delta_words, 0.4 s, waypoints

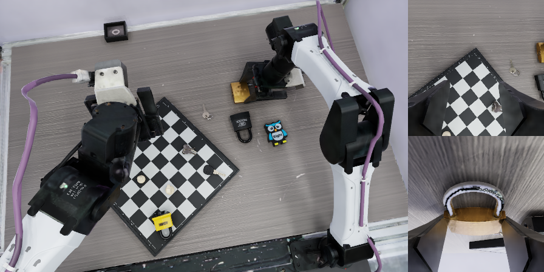R 130 738 344, -26 96 -6, 16 -2 -99, 66. L -134 519 200, -2 51 86, 99 -13 10, 58. Camera 755, 0 96 27, 100 0 0

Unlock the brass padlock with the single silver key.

R right 0 tipaway 0 close 41 L right 112 down 85 away 65 tipnear 12 ccw 15 tipleft 2 close 1
